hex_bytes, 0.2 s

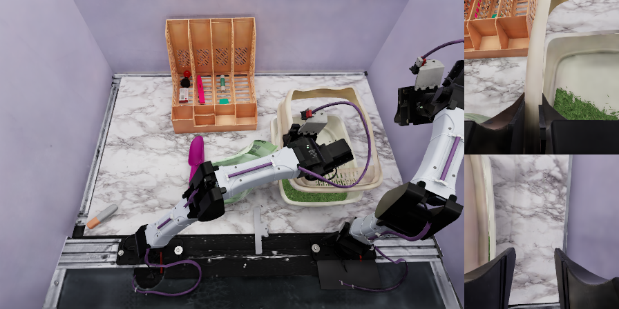R 506 641 496, 7 75 66, 99 -15 7, 45. L 177 710 470, -15 32 94, 98 16 10, 11. Camera 928, 1 87 50, 100 -1 0

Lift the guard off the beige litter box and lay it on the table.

7FB8058047F58098087A694776D7A47CE7F273EFFF
